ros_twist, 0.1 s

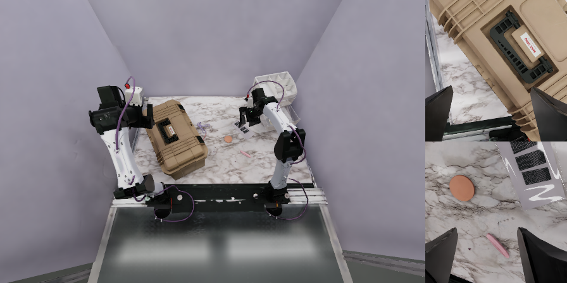R 409 -178 143, 29 32 -90, 22 -94 -26, 66. L 269 339 371, 70 -12 -71, -17 -99 0, 86. Camera -173 42 953, 49 -2 -87, -2 -100 1

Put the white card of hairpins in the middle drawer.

right_twist: {linear: {x: 0.073, y: 0.030, z: -0.071}, angular: {x: -0.28, y: -0.21, z: 0.66}}
right_gripper: {position: 0.072}
left_twist: {linear: {x: 0.000, y: 0.000, z: 0.000}, angular: {x: 0.00, y: 0.00, z: 0.00}}
left_gripper: {position: 0.087}
